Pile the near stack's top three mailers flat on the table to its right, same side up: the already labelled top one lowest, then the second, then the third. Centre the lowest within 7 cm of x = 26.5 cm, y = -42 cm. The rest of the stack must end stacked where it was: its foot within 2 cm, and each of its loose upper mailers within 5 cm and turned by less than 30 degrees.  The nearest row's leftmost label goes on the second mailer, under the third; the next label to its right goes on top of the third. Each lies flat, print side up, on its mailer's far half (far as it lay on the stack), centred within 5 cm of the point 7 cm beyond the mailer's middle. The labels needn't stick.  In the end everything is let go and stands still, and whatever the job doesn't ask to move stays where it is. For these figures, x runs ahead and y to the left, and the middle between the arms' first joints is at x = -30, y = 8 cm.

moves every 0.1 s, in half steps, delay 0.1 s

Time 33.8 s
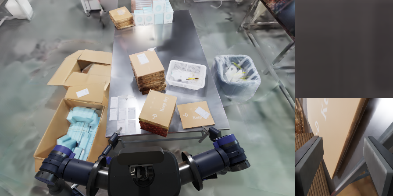C559 R617846379449549571528587460038e575794297 L426865382541530586486595474087e363791248

hold
L501502480
L502502459
L502504450
L502504450
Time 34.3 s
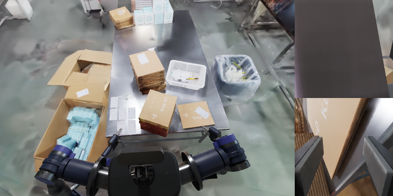C559 R617846379449549571528587460038e575794297 L425866378541530586486596474087e363790246

L501504452
L502504454
L502502474
L500502491
L500492496
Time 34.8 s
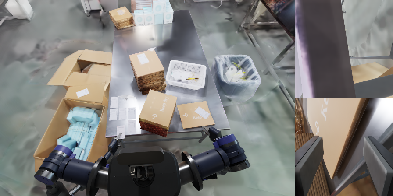C559 R617846379449549571528587460038e575794297 L426866368541530586486596474087e362787239

L502480496503502499500
L505480489510500494483
L503482486515500492483
L503482484517500493478
L504480487520500492481
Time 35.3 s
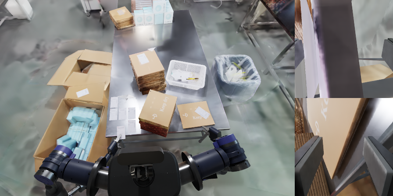C559 R617846379449549571528587460038e575794297 L427862365542522588490598481066e360786240

L506480492518502491477
L504480495517500493481
L502480496519500494480e512510517
L501482498517500493484
L502488501509500495495
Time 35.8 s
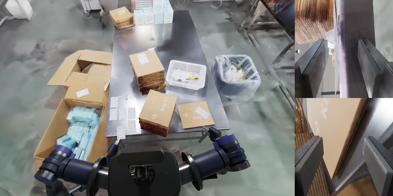C559 R617846379449549571528587460038e575794297 L427857363543503590498600498026e360788244

L502496501
hold
hold
hold
L500498500500500500486
L502498501500500500486
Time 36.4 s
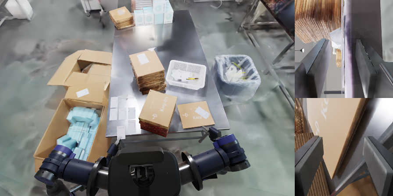C559 R617846379449549571528587460038e575794297 L427856363543500590499600500018e361789245

L500500500500500500487
L500500500500500500490
hold
hold
hold
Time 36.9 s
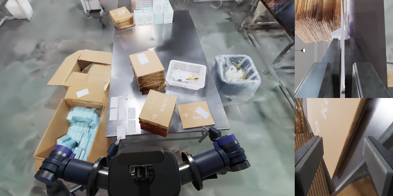C559 R617846379449549571528587460038e575794297 L428855363543500590499600501002e360789245

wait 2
L500486500
L500474500
L499474497
L498474499
L500486500
hold
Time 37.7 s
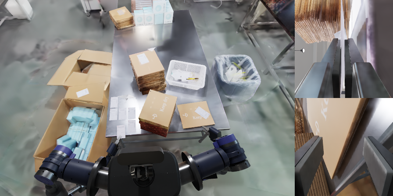C559 R617846379449549571528587460038e575794297 L428849363544500590500600500002e359787242

hold
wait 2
R491484514505500504500 L508478511500502500498
R481468526510500507500 L517458524499504502498
R467446544516498512500 L526436537497506501498
R457430557523496518500 L534418548497506501498
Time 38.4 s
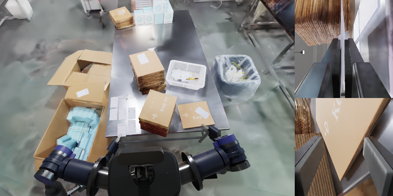C559 R614841383447543573525590465038e574794299 L431843367546501589499600499002e358786241

R442422556522484519500 L540406555496508503498
R429420550517474520500 L541400558496508503498
R420422541514464518500 L541398558497508501498
R410426534509456518500 L543398559497508501498
R408430529507450517500 L546402560498510504498
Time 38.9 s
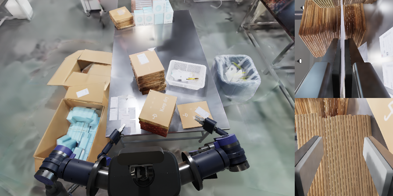C559 R594820396425520563512598484038e576792311 L442818382552505585497600496002e361787242

R406432523507446517500e538492559 L551402560497512501498
R407434521506446516500e532486562 L554404562496514503498
R408438520506448514500 L561408563496516505498
R419454516505462509500 L569416565495520506498
R433470514504476506500 L575420565496522507498e488524652
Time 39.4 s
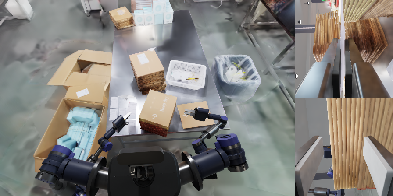C559 R569803401402504521503600494038e582789326 L457793398563511577492599492002e369794260

R437484511502486505500 L584430565496528509498e465510685
R437492510501494503500 L593440565497534512498
R444498506 L596450563495536511498
R454500504 L602456561492538512498
R474500503 L605466558491538514498
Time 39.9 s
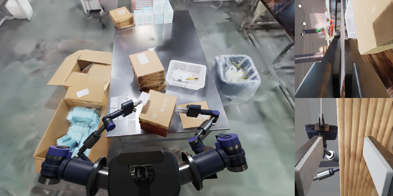C559 R553800404401501512500600495038e576787330 L482778415581522554481598489002e365791308

R493500501 L606472552493538514498
L597492529493534514498e534410641
L585510508493526514498e547430594
L571530492496520513498
L562536482497516512498
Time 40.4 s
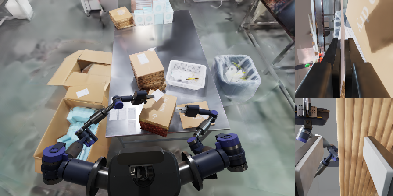C559 R551800404401501512500600495038e574786329 L507778423589537526464593491002e372771346

L538534485496508509498
L517522493
L506512496
hold
hold
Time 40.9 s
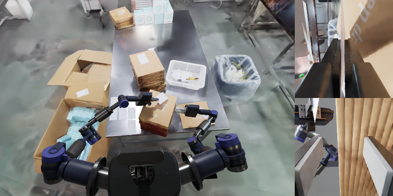C559 R551800404401501512500600495038e574786329 L514784420588542520459591491002e378768350

hold
L504496502499502506514
L506492501498502513512
L505508503498500517509
L504528502497500519506
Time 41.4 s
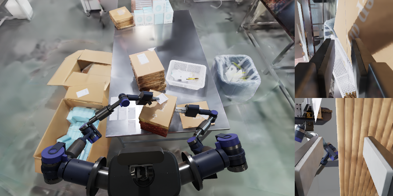C559 R551800404401501512500600495038e574786329 L515785420586548519453588490016e380766352

L500532500496500518507
L498528499497500516506
L476514495498500508500
L455502491
L437500492
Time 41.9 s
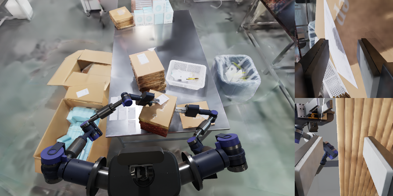C559 R551800404401501512500600495038e574786329 L512790419579559518442581488025e381763354

L425502490501500498500
L425508508504502482491
L429514528506502470491
L427516536504500464489e455546442
L426514537505500462491e473546442
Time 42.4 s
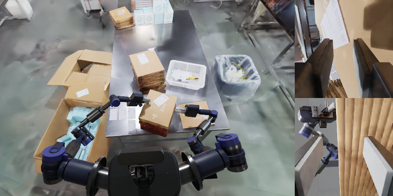C559 R551800404401501512500600495038e574786329 L493791421587545518455589494014e365770346

L432516529503498466495
L440516522501498470500
L466520501500500482496
L491520482497500492500
L511512481e523522476
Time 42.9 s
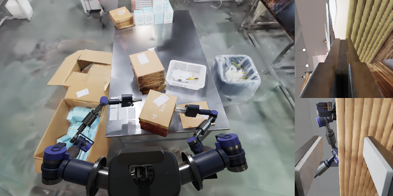C559 R551800404401501512500600495038e574786329 L479796427596522519478598497000e362779335

L522504486e530518484
L517500493
L505500498
hold
hold
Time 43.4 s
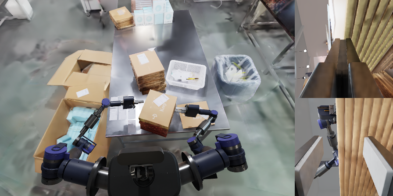C559 R551800404401501512500600495038e574786329 L482797423596521519479598497000e365782332

R501496498 L503500499
R499490497 L505498498
R500494500 L519498494
L530500488
L537500484
L538502485e532510489
